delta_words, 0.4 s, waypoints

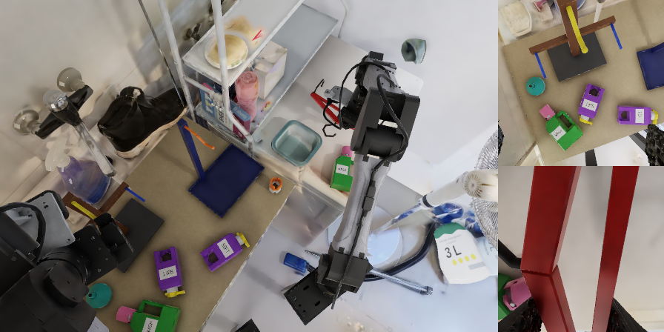R 316 890 528, 0 100 2, 60 -2 80, 41. L -250 494 72, -28 88 39, 83 2 56, 94. Camera 987, 0 92 39, 100 0 0

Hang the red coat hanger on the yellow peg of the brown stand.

R up 21 near 7 tipnear 1 close 41 L right 0
